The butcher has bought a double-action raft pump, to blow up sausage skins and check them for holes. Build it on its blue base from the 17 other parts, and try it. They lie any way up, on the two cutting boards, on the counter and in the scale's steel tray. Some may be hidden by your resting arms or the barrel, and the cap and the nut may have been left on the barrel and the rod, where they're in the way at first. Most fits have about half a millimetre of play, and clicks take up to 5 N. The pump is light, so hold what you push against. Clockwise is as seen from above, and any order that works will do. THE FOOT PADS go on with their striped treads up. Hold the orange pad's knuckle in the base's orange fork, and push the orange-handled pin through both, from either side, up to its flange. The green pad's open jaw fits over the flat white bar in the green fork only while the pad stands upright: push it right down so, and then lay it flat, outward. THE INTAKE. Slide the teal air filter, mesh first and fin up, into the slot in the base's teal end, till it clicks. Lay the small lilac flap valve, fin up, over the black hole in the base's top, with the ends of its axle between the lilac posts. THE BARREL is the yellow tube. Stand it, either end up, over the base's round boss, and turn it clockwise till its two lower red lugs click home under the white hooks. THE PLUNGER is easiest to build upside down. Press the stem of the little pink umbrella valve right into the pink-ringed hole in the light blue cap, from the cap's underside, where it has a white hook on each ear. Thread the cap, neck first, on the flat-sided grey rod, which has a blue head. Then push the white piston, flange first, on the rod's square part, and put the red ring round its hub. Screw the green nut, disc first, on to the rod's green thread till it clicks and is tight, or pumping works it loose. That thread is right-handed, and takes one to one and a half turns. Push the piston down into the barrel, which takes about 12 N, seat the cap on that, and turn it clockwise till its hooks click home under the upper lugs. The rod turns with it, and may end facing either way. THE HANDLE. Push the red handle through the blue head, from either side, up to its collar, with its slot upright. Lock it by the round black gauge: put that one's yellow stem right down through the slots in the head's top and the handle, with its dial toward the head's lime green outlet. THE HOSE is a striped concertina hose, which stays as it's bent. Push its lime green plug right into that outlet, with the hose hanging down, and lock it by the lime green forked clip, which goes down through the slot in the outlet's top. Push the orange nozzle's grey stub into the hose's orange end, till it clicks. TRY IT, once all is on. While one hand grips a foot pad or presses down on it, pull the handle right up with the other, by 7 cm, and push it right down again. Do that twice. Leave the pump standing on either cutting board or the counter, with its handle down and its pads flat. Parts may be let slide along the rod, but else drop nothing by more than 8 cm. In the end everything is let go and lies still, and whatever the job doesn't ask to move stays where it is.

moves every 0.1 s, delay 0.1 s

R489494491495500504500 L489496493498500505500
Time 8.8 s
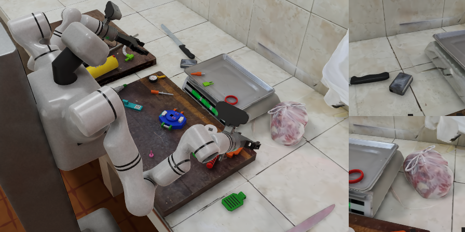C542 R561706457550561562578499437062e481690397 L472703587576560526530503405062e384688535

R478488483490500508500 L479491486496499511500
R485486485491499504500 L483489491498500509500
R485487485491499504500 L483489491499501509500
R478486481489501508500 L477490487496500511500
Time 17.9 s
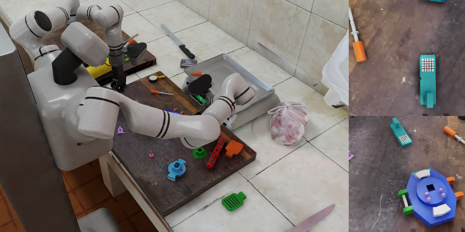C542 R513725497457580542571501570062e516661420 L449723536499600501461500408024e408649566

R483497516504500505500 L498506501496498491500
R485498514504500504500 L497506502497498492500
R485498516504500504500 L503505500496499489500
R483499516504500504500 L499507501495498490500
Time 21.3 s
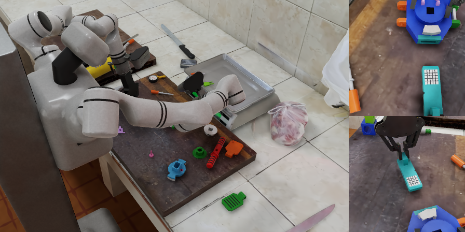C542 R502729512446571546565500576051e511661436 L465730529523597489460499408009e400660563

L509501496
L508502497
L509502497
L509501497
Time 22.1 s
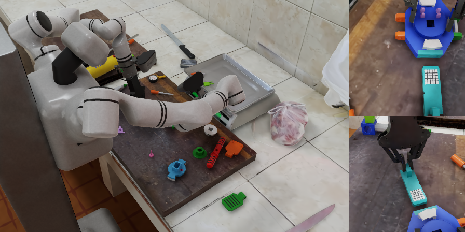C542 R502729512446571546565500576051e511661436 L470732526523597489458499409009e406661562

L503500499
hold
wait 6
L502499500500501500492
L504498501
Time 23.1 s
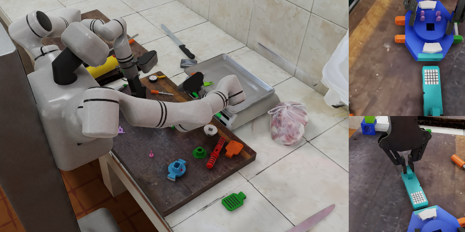C542 R502729512446571546565500576051e511661436 L471732526523597489458500409009e407662561

L505499499
L506499497
L506499496
L506500497
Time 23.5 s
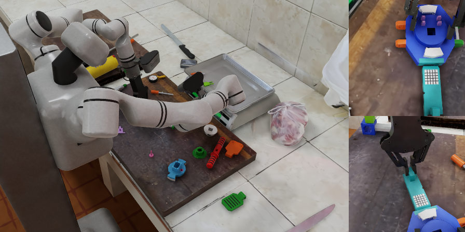C542 R502729512446571546565500576051e511661436 L473731525523597489457500410009e409661561

L506500497
L506500497
L508500496
L510500495
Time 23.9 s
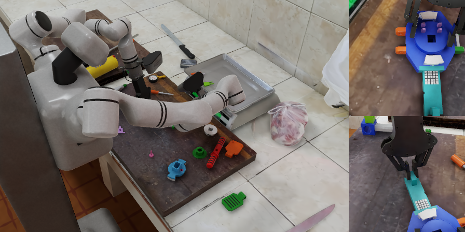C542 R502729512446571546565500576051e511661436 L476731524523597489457500410009e412661560

L511500494
L511500494
L512500494
L513500494
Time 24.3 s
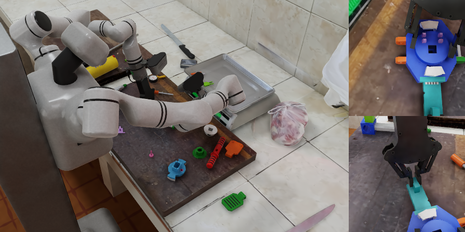C542 R502729512446571546565500576051e511661436 L480732522523597489457500410009e417661558

L513500494
L511499494
L508499496
L507500496
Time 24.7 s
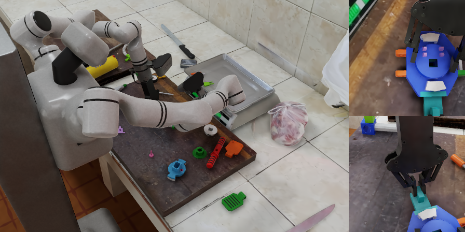C542 R502729512446571546565500576051e511661436 L484731520523597489457500410009e421661557

L507500496
L507500496
L505500497
L505500497
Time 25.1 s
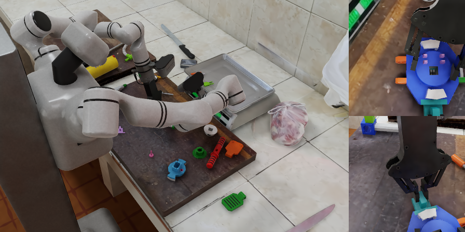C542 R502729512446571546565500576051e511661436 L487732519523597489457500409009e423661555

L506500497
L504499498
L503499498
L503499498
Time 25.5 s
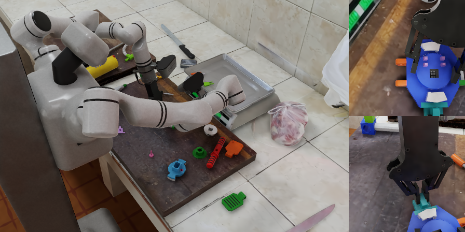C542 R502729512446571546565500576051e511661436 L488732519522597489458500409009e425661555

L503499498
L503499498
L503499498
L503499498
L503499498
L503499498
L503499498
L503499498
L503499498
L503499498
L503499498500501499514
L503499498500501499510
L502499498500500499507
hold
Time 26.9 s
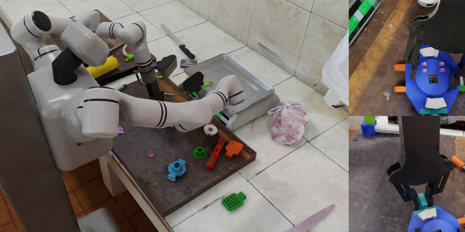C542 R501728513446570546565500576051e511661436 L489731518523597489457500410018e425661554

hold
hold
L496490501
L495482502
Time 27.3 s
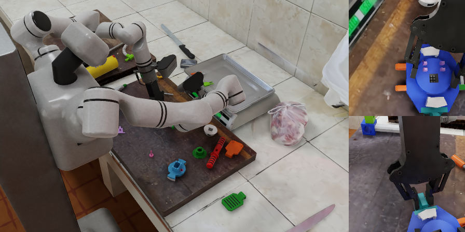C542 R502729512446571546565500576051e511661436 L488731518523597489457500410018e425660555

L497480504
L494486505
L492491505
L492494505
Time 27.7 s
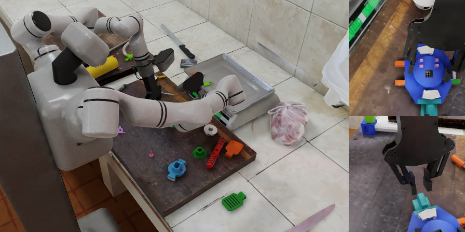C542 R502729512446571546565500576051e511661436 L486725519523597489457500410018e424658557

L493495505
L494495504
L494496504
L495496504
